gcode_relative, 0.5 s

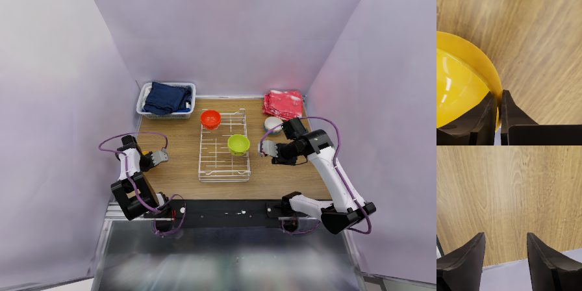R 179 -245 230, 21 22 -95, 98 -3 21, 36. L 197 407 67, 19 -14 -97, -91 -40 -12, 6. Camera -165 49 952, 49 -1 -87, -1 -100 1

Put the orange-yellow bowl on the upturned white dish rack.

T1 G91 G1 X0.0 Y0.0 Z0.0 A0.0 B0.0 C0.0 S36.2
T2 G91 G1 X2.9 Y-60.5 Z79.0 A0.3 B-0.3 C-0.9 S0.0
